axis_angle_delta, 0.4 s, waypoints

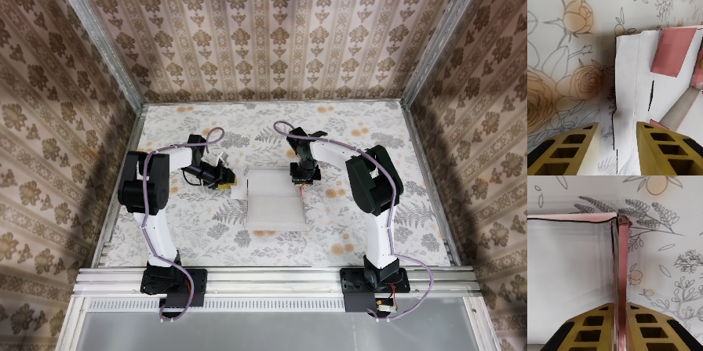R 334 -106 22, 0 8 -100, 0 -100 -8, 5. L 332 148 27, -3 -68 -73, -2 -73 68, 24. Camera -169 0 946, 50 3 -86, 0 -100 -3

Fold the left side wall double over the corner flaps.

right gripper: 0.1
left position: 0.2 -1.4 0.6; rotation: 0.37 -0.57 0.73 1.1; gripper: 2.4
